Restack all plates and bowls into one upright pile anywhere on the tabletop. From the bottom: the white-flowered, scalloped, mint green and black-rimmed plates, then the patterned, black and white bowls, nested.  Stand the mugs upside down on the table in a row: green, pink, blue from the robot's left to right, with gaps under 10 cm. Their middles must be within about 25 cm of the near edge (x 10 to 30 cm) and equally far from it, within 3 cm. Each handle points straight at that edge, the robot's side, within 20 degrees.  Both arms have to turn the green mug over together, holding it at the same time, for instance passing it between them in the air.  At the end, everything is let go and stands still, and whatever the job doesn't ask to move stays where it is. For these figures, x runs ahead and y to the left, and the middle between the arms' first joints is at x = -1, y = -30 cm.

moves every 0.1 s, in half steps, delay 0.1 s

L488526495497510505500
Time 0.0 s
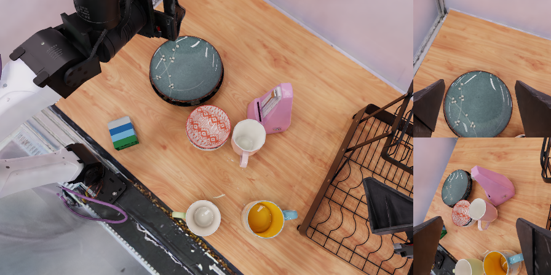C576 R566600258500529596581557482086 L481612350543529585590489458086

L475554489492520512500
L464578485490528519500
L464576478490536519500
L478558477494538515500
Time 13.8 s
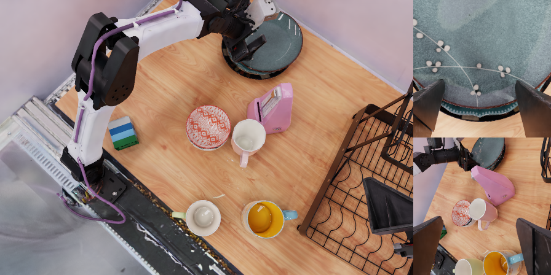C576 R566600258500529596581557482086 L532675365566572521529501404086

L480570488488488526500
L472572485487488529500
L463576481486488530500
L459576482486488530500
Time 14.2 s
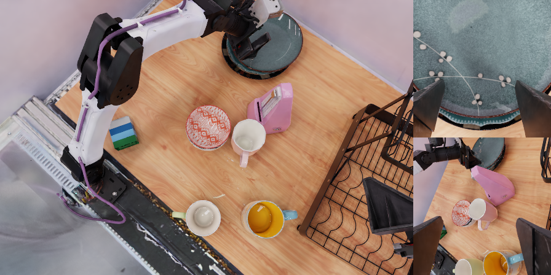C576 R566600258500529596581557482086 L535674367567571521529501404086

L456576482486488530500
L456576482486488530500
L456574482486488530500
L459570482486490527500
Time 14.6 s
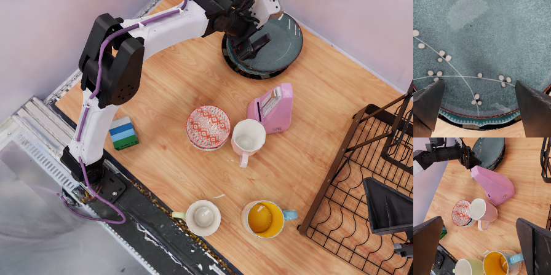C576 R566600258500529596581557482086 L534678366564574521531500405086

L467550486490492522500
L466546484491494520500
L469544484491496518500
L470544483490496516500
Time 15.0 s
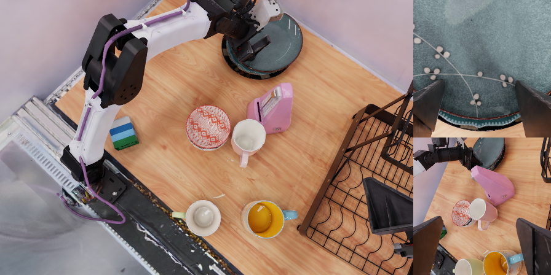C576 R566600258500529596581557482086 L534678366563574523533501405086

L470542483490498516500
L470542483489498515500
L470542483489498515500
L470542483489498515500
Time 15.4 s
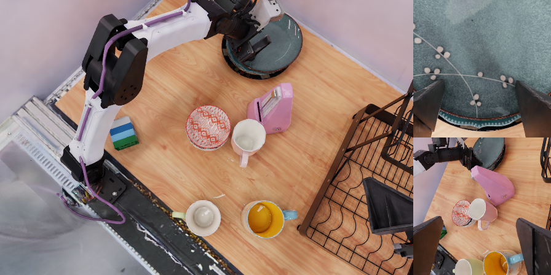C576 R566600258500529596581557482086 L534678366563575523533501406086

L465542480489498515500
L459540479489498515500
L454540476489498515500
L448540475489498515500
L450540474489500515500
L447538471487500516500
L445538468486500517500
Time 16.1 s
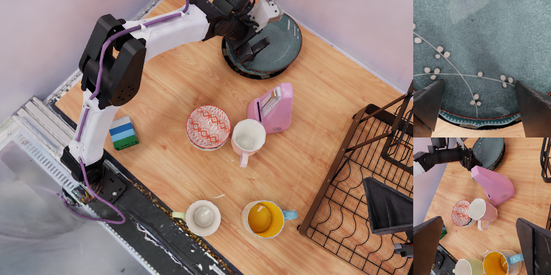C576 R566600258500529596581557482086 L534678366563574524533502406086

L445538468486500517500
L447538471486500517500
L451538473486502517500
L451538473486502517500
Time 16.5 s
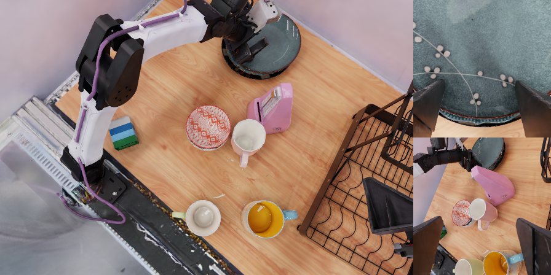C576 R566600258500529596581557482086 L533678366563573525534502406086

L451538473486502517500
L453538474486502517500
L453538474486502517500
L453538474486502517500
L453538474486502517500
L446538472487502519500
L442538471487500519500
L437536469487500519500
L435536469486502517500
L435534469486502517500
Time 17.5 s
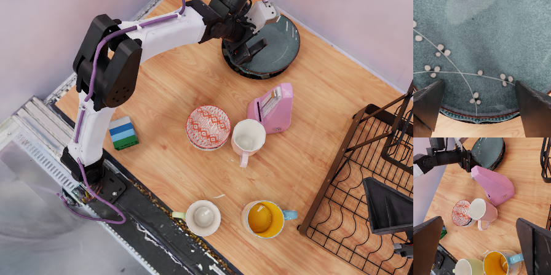C576 R566600258500529596581557482086 L531678365563573525534502406086

L433534470486502517500
L439534473487502519500
L443536475487502519500
L445536475487502519500
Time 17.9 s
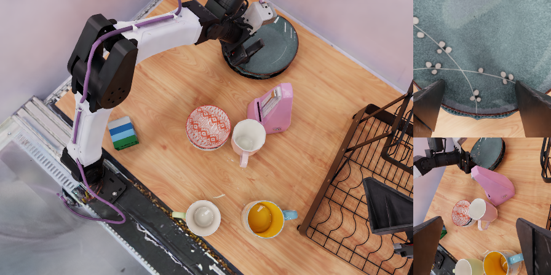C576 R566600258500529596581557482086 L530677364563573525535502406086

L445536475487502519500
L445536475486502517500
L445536475486502517500
L445536475486502517500
L445536475487502519500
L452526477487502519500
L458516481487502519500
L463504481487502519500
L467492483486502517500
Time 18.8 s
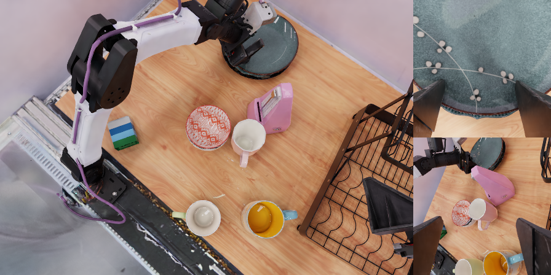C576 R566600258500529596581557482086 L529677364562575524535502406086

L462474485489502512500
L459456488492504506500
L440452485
L422448479499504498500
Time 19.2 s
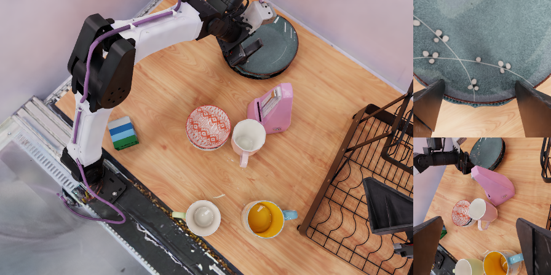C576 R566600258500529596581557482086 L526676362558579521535500406086

L431452482
L442460486504504492500
L474446503513506481500
L485440504516508476500
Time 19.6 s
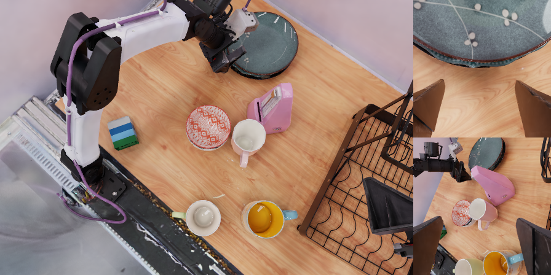C576 R566600258500529596581557482086 L511681355548586515537495407086

L498430517519506473500
L516428528523506471500
L524434532523508471500
L526442528521508472500
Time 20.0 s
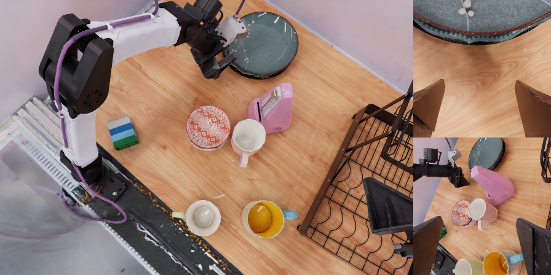C576 R566600258500529596581557482086 L507683353548587514537495407086

L526444528519508473500
L524444529519506473500
L526444531519506473500
L526444531519506473500
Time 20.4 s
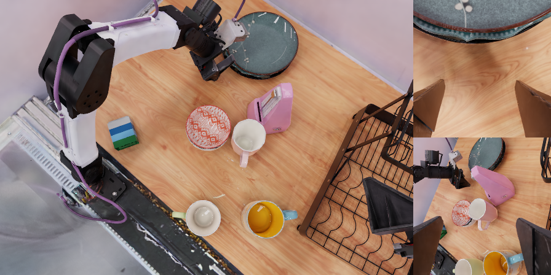C576 R566600258500529596581557482086 L506685353548587514537495407086

L528440531519506473500
L530434532519506473500
L528434531519506473500
L528434531519506473500
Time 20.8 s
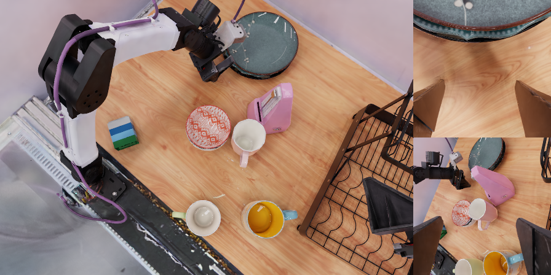C576 R566600258500529596581557482086 L506686353548587514537495407086

L528434531519506473500
L527434529518506475500
L526444525516506479500
L520464515510504487500
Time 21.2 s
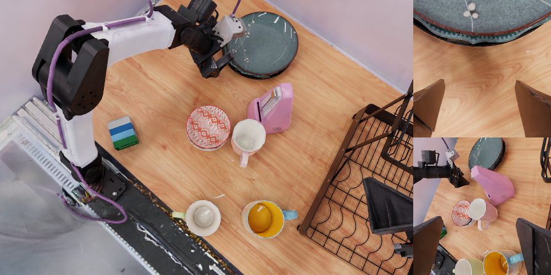C576 R566600258500529596581557482086 L508679356556581519535498406086

L512490505505502493500
L504506502
L500508500
L497510497
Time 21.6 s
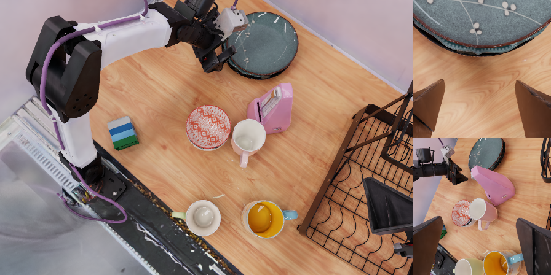C576 R566600258500529596581557482086 L510676357559578521533499406086

L496512495
L497510497
L497510497
L497510497
L497508497
L497508497
L497508497
L497508497
L496508498
L496508498
L497508500
L499508498
L497506500
hold
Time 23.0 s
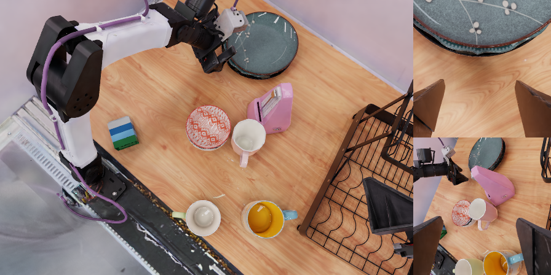C576 R566600258500529596581557482086 L510677357559578520533499406086

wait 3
L508508504
L515520506
L520528509
L524524514
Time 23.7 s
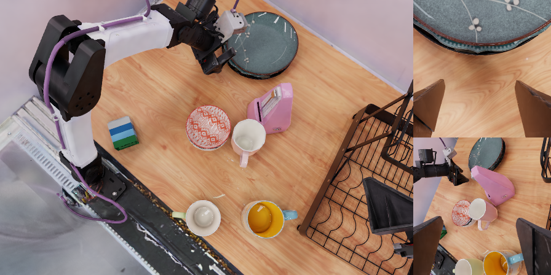C576 R566600258500529596581557482086 L509681357556580518534498406086

L528512515505500493500
L530494517508500491500
L533488517509502489500
L534490516509502489500
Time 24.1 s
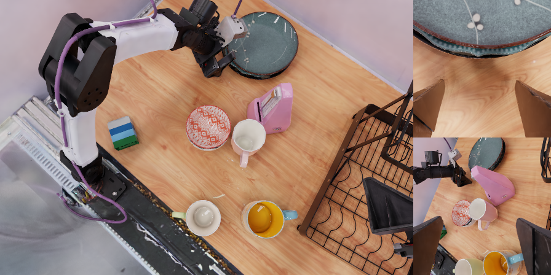C576 R566600258500529596581557482086 L510685357556581518535497406086

L534496516508502491500
L534500516508502491500
L533496514506500492500
L530488514508500491500
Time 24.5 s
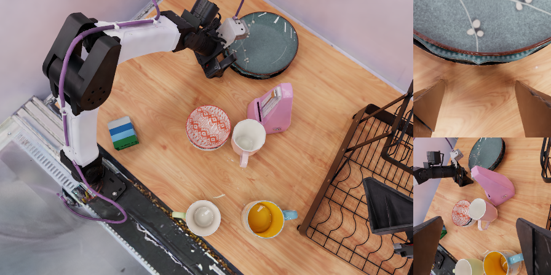C576 R566600258500529596581557482086 L511687358556581518534497406086

L527484514506500492500
L526484512506500492500
L523484512506500492500
L523484512506502492500
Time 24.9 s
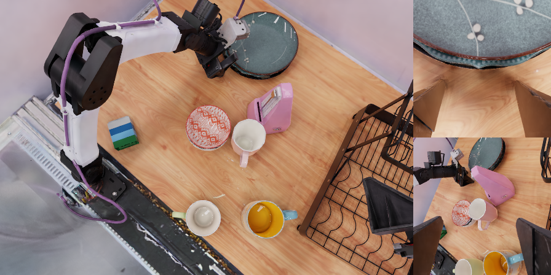C576 R566600258500529596581557482086 L512687358557580519535498406086

L522486510505502493500
L518486509505502493500
L512486508
L505490503
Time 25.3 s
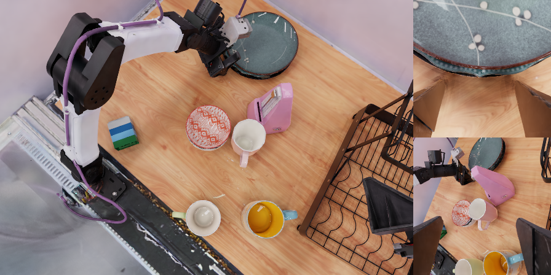C576 R566600258500529596581557482086 L514686359559578520534499406086

L503492500
L502494499
L502494499
L502494499
L502494499
L502494499
L502494499
L500494500
L500496500
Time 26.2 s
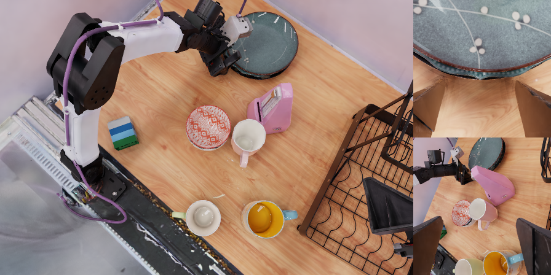C576 R566600258500529596581557482086 L515686359559578520534499406086

L500496500
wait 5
L508498504
L518498506
L529500510
L533510509
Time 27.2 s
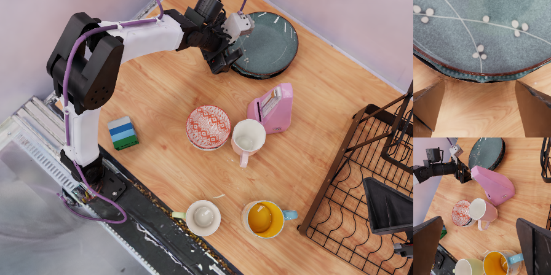C576 R566600258500529596581557482086 L517682361561576522534500406086

L535526505495498507500
L540534508495498507500
L542538509497498505500
L541538512
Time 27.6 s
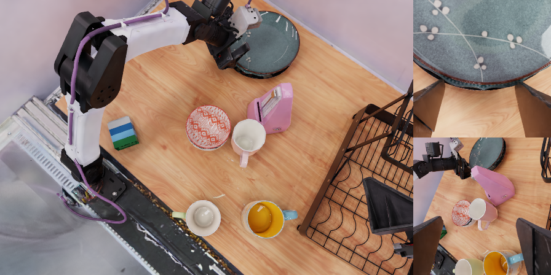C576 R566600258500529596581557482086 L522680362561577520533498406086

L533540511
L519540507499496506500
L519540507499496506500
L521540506
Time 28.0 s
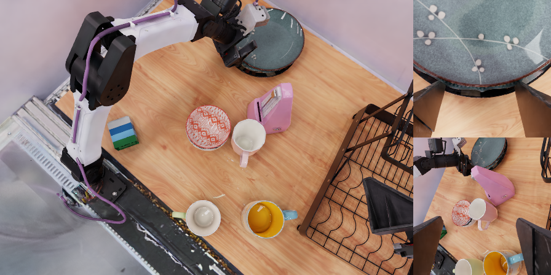C576 R566600258500529596581557482086 L525680363561577520533499406086

L525540508
L529540510
L525540508
L521540506
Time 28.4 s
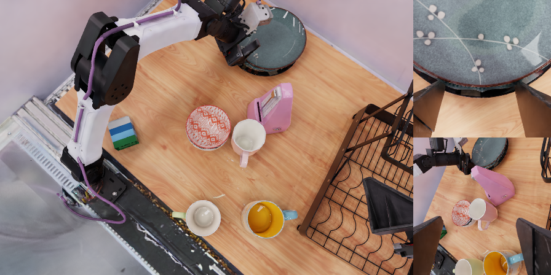C576 R566600258500529596581557482086 L527681365560578520533499406086

L515540503
L513540503
L513540503
L513540503
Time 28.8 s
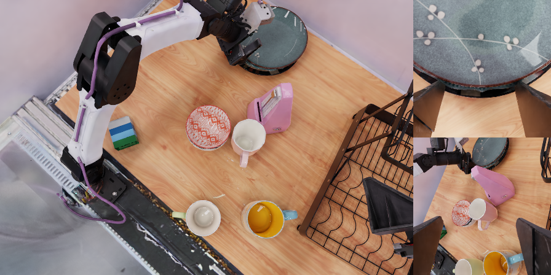C576 R566600258500529596581557482086 L528681365560578520533499406086

L511538501
L507538499
L507538499
L503526497
L496514495
L488498492
L478482490
L470468483493492498500
L464454478489486493500
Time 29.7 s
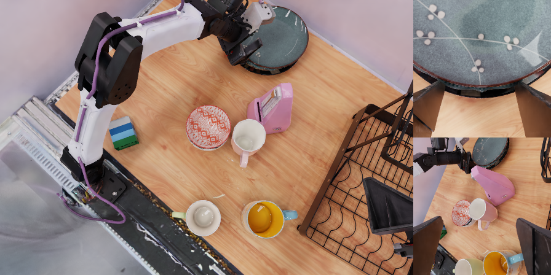C576 R566600258500529596581557482086 L528680365560577521534499406086

L464456475481474487500
L472462476476468481500
L478478480471462477500
L480490485470458476500
